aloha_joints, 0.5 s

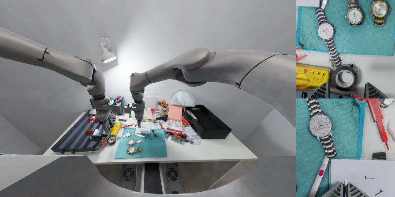R joints 17 11 -121 -65 69 -57 42, 224 91 56, -1 0 -100, 100 0 -1, 3. L joints -59 56 155 -131 -50 48 -43, 129 269 139, 0 0 -100, -100 -4 0, 48. Base. Camera -238 24 585, 86 0 -50, 0 -100 0
[-1.027, 0.973, 2.702, -2.282, -0.868, 0.832, -0.748, 0.40, 0.291, 0.184, -2.120, -1.130, 1.208, -0.989, 0.734, 0.02, 0.000, 0.000, 0.000]

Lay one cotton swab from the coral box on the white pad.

[-1.027, 0.973, 2.702, -2.282, -0.868, 0.832, -0.748, 0.41, 0.225, 0.179, -2.087, -1.107, 1.125, -1.002, 0.735, 0.00, 0.000, 0.000, 0.000]
